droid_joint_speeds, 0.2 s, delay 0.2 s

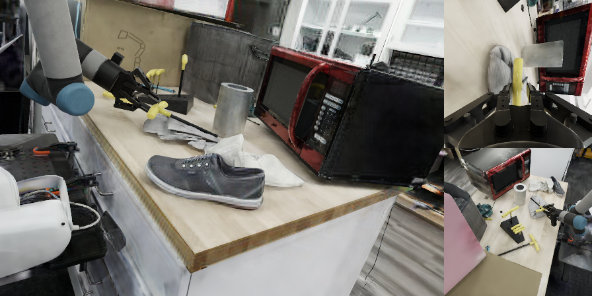R joints -166 -63 139 -223 -130 -62, 490 93 71, 77 -48 -42, 31 -29 91, 29. Camera 130 -665 300, 61 70 -36, 79 -58 20

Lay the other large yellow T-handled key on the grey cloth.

[-0.11, -0.71, 0.03, 1.31, 0.36, 0.33, 0.65]
